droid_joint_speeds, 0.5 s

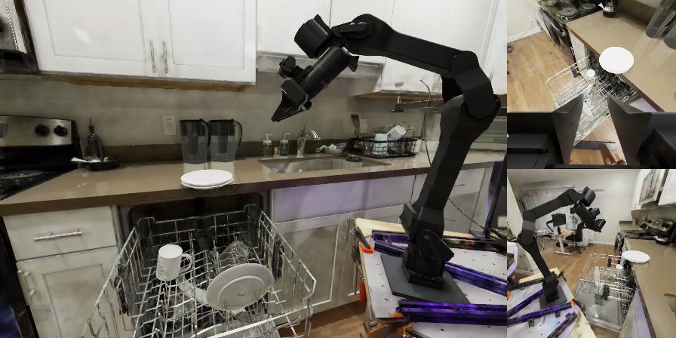R joints 0 82 105 -67 -2 -1, 358 3 256, 72 2 -69, 3 -100 0, 36. Camera 212 530 247, 37 -90 -23, -93 -38 0

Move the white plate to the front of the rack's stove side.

[-0.05, -0.01, -0.97, 0.60, -0.32, -0.57, 0.47]
